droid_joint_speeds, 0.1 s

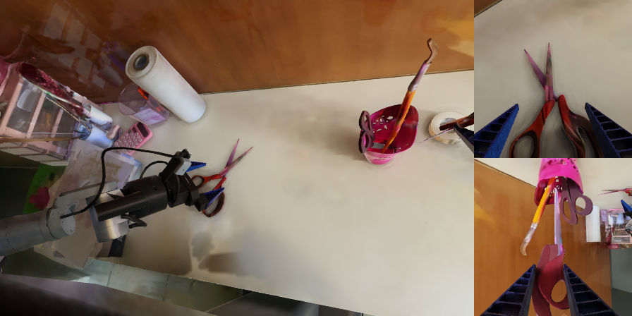R joints 22 -55 -32 -101 -128 62 16, 342 -366 284, 66 62 -42, -68 73 3, 41. L joints -19 68 -59 -122 14 29 52, 310 140 45, 48 -49 -73, -71 -71 0, 95. Camera 155 -209 703, 28 38 -88, 12 -93 -36

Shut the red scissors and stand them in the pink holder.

[-0.03, -0.01, 0.05, 0.01, 0.00, -0.07, 0.10, 1.00, 0.00, 0.00, 0.00, 0.00, 0.00, 0.00, 0.00, 0.07]
